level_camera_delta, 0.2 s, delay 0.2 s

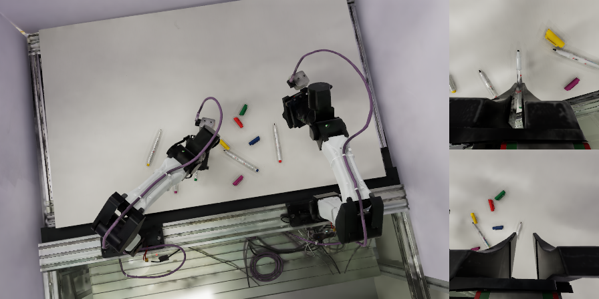R 205 1262 339, -40 76 52, 87 14 47, 31. L -79 1337 199, 11 94 31, 98 -5 -20, 9. Camera 1390, 0 99 17, 100 0 0

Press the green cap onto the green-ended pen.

R435525512488393472499 L501478447492482441491
